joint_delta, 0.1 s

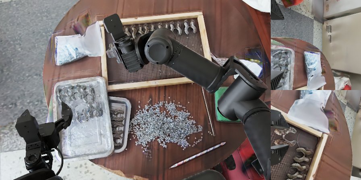R joints -55 -18 49 -74 -93 52 -58, 619 -62 74, 52 6 -85, 12 -99 1, 38. L joints 4 9 6 -146 0 81 -15, 481 237 139, 81 -10 -58, -14 -99 -2, 108. Camera 165 46 1031, 27 -11 -96, -37 -93 0

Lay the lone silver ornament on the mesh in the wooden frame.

R499531502545537442499487
